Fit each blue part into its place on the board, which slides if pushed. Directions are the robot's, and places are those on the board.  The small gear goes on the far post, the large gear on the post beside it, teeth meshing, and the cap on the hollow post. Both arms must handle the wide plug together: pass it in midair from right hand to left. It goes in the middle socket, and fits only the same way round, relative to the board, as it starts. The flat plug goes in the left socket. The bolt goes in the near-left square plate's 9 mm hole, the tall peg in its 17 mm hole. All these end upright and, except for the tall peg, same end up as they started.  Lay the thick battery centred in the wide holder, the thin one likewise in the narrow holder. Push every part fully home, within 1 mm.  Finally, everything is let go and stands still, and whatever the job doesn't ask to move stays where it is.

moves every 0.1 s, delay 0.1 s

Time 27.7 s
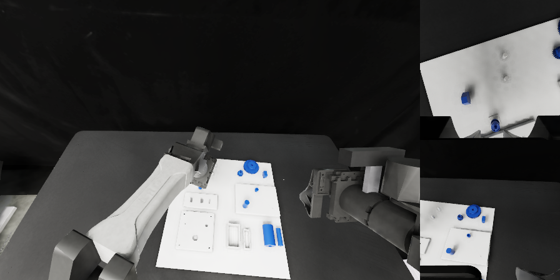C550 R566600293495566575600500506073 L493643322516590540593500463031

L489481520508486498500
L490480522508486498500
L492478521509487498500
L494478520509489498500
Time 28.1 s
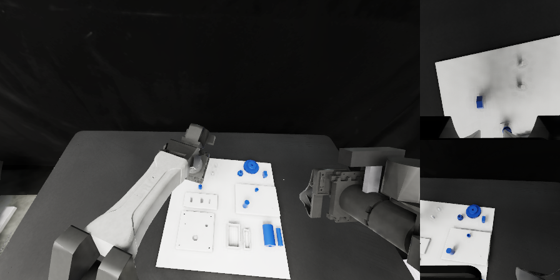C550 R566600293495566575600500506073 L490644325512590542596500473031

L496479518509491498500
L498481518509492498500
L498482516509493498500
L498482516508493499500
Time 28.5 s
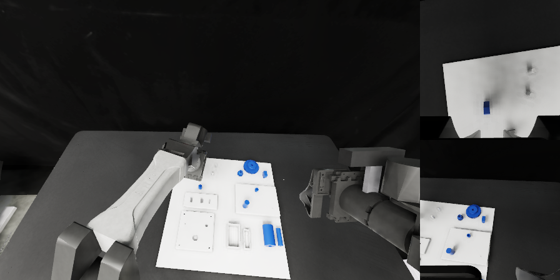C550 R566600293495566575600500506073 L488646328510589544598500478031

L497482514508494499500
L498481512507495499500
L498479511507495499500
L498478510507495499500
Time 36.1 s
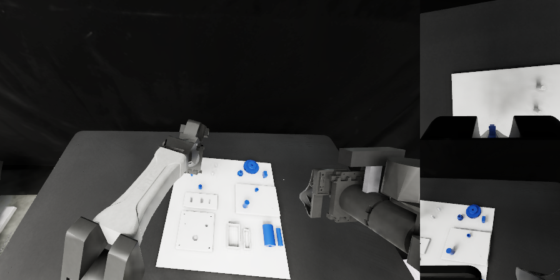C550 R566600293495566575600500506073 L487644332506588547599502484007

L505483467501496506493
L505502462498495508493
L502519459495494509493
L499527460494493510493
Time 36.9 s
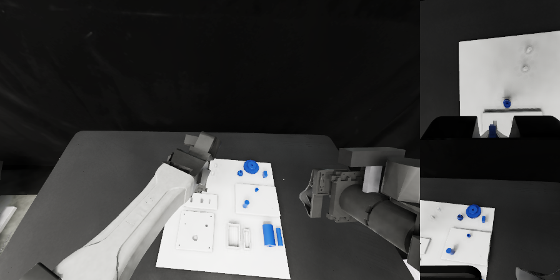C550 R566600293495566575600500506073 L489636313494588547598513488007

L497524488497496504493
L499523490497497503493
L500521493498498502493
L500523492498498502493
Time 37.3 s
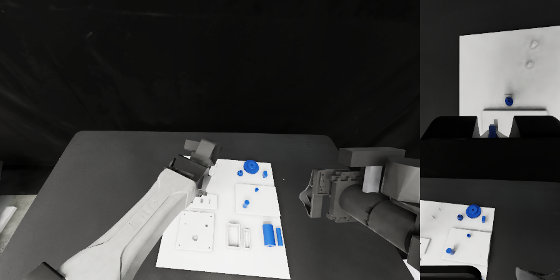C550 R566600293495566575600500506073 L488640312492588547598515490007

L499524491497498502493
L499524492497498502493
L500523492497498502493
L499522492497498502493
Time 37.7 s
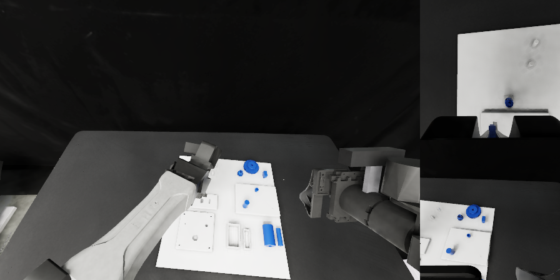C550 R566600293495566575600500506073 L488642312492588548598515490007

L499521491497498503493
L499519491497498503493
L499518492497498502493
L499518492497498502493
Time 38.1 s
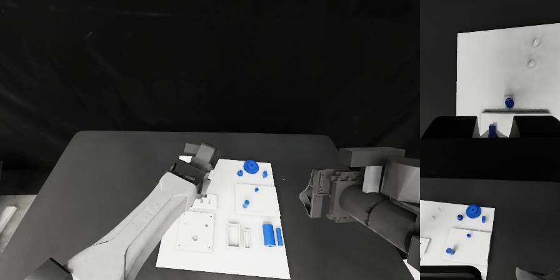C550 R566600293495566575600500506073 L488643312491587548598515490007

L499518492497498502493
L499515493497499502493
L501511496
L500508498
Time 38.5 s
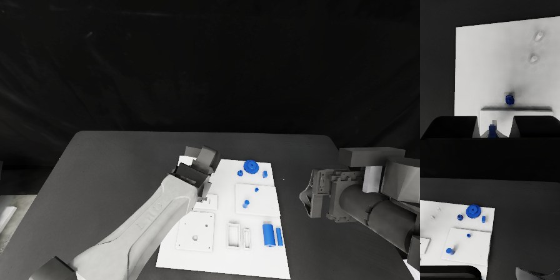C550 R566600293495566575600500506073 L488645310490588547598516491007

L499507499
L499507499
L499506499
L499506499
L499506499
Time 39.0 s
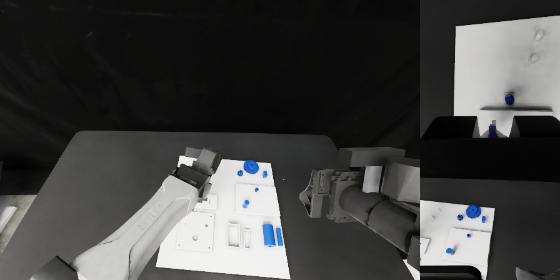C550 R566600293495566575600500506073 L488646310490588547598516491007

L500505499
L500503500
hold
hold
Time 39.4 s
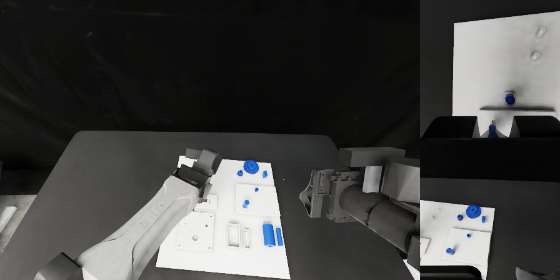C550 R566600293495566575600500506073 L488647310489588545598516491007

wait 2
L500501500
L501504501
L500505500
L500507499
L499506498
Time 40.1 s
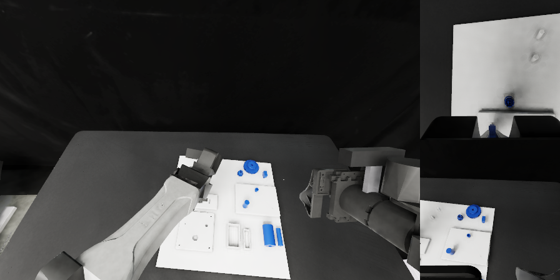C550 R566600293495566575600500506073 L488648310490588546598516491007

L500505499
L500503498
L500503498
L499503498
L500502499
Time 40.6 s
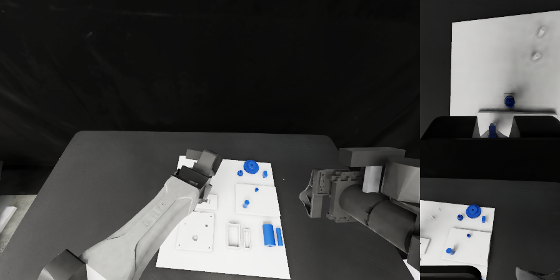C550 R566600293495566575600500506073 L488649310489588546598516491007

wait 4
L501501501
L502502501
L502502502
L502501502
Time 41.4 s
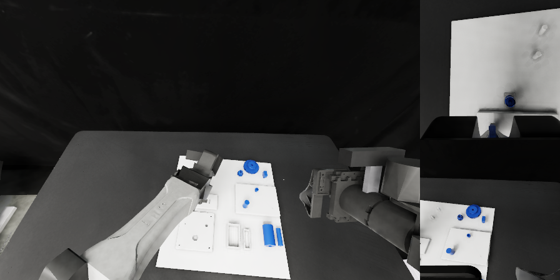C550 R566600293495566575600500506073 L488649310489588546598517491007

L502501502
L502501502
L502501502
L502501502
L502501502
L502501502
L502501502
L502500501
L501497501
L501497501
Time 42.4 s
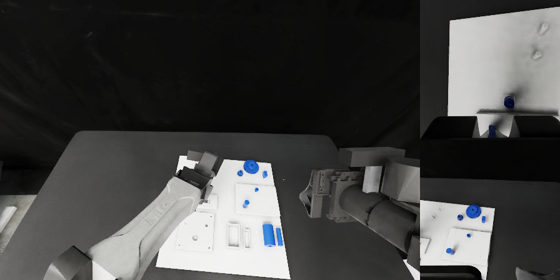C550 R566600293495566575600500506073 L488650310489588545598517491007

L501497501
L501497501
L499499501502499495493
L497501501504499490493
L497502500504499488493
L498504498504500487493
L498504498504500487493
L498504498502500490493
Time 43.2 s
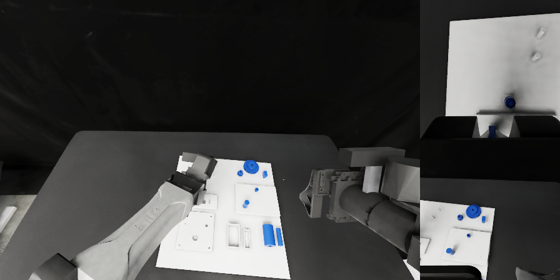C550 R566600293495566575600500506073 L488651310496587549599509492007

L498502498501499493493
L498501498500499496493
L498501498501499497493
L498501498501499497493
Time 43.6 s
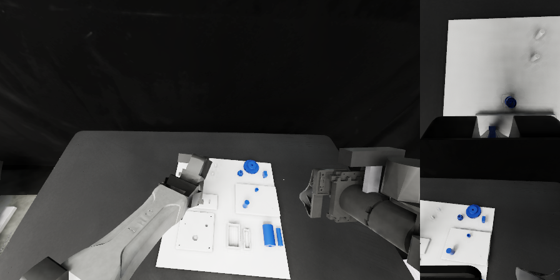C550 R566600293495566575600500506073 L488651310501587550600504492007

L498501498
L498502498
L498501498
L498501498
L498501498
L498501498
L498501498
L498501498
L499501499
L500500500
L500499500501499497520
L500499500501499497520
L501490501500499499518
L498483499499500502500
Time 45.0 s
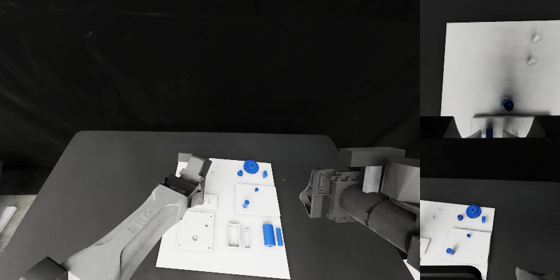C550 R566600293495566575600500506073 L489651311503586550600502492028

L497469503
L498458506503499500500
R497506498498501500490 L489455501506499500500
R495512496495501500490 L479454496508498499500
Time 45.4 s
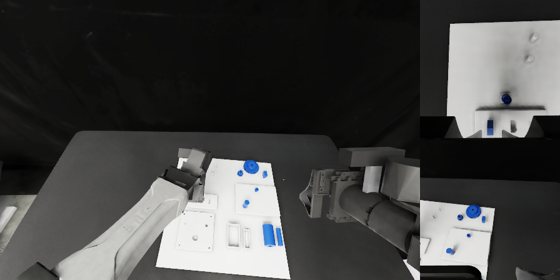C550 R566600293495566575600500506069 L489645310501588547600503491027

R492518494493502500500 L471450490510498499500
R494518494493502500500 L473458490508498500500
R493526493490503500500 L469464487508498501500
R491533490487504500500 L465471482507499502500
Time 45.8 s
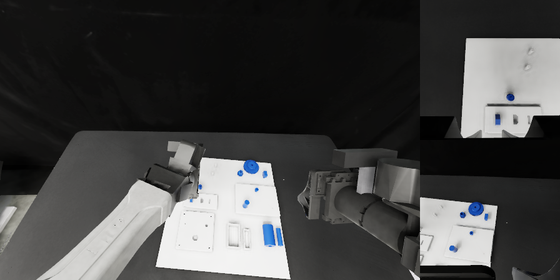C550 R564602292495568574600501506064 L484634310503584554600501494027

R488539488485505500500 L459470479508498502500
R491533490487505500500 L465469486508498502500
R492532490488505500500 L467466486509499501500
R491533489488505500500 L466469482509499502500
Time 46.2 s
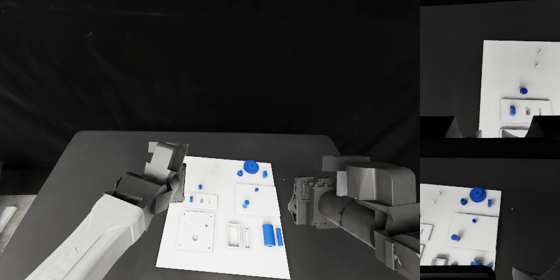C550 R560610290496576565600502504064 L475627306501581558600501497027

R489538487485505499500 L460469479509499502500
R491532488487505499500 L467472483508499502500
R491532489488505499500 L468472484508500502500
R491532488488505499500 L467473481508500502500
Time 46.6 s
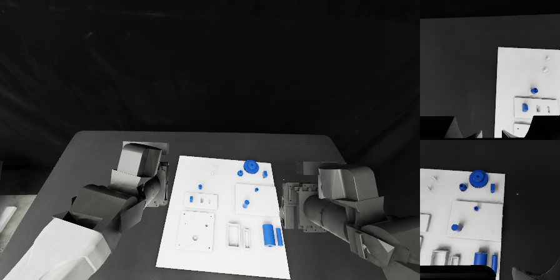C550 R557618287498583556600502501064 L466619302499577564600502499027

R489537486485505499500 L462472478508499501500
R492532487487505499500 L469476480507499502500
R492530487488505499500 L471476480507500502500
R492528488489505499500 L472481478505501502500
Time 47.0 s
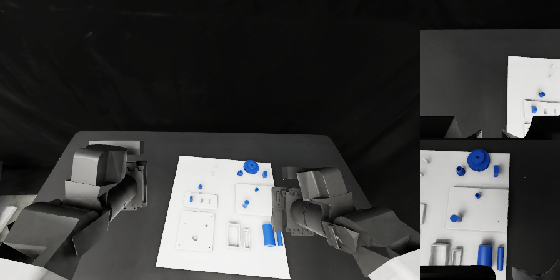C550 R553626284499589546600502498064 L456610299498571570600501502027

R492529488489504499500 L470482477505500502500
R494528488489504499500 L474483479505500502500
R495522489491503499500 L481487482504501502500
R497519491493503499500 L484491483503501502500
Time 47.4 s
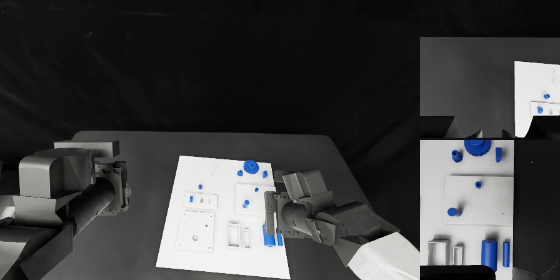C550 R551633282500592539600502495064 L449604296497567574600500503027

R498518492494502499500 L486494484
R499518493495502499500 L487495484
R499517495496501499500 L488494485502500502500
R499516496496501499500 L488493486503500502500
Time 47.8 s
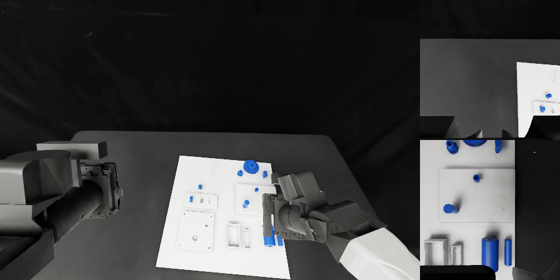C550 R551636281501594535600502493064 L446602294498566575600500503027

R499515496496501499500 L488492486503500502500
R498516496496501499500 L488493486503500502500
R498514496497501499500 L490496487
R499512495497501499500 L493498488
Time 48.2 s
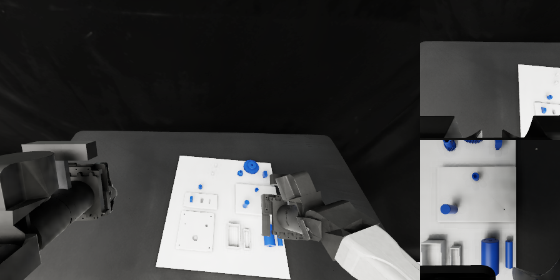C550 R550638282501594534600501493064 L443600293498564576600500503027

R499510495497500499500 L495499488
R499509496 L495500489
R499509496 L495500489
R499509496 L495500489
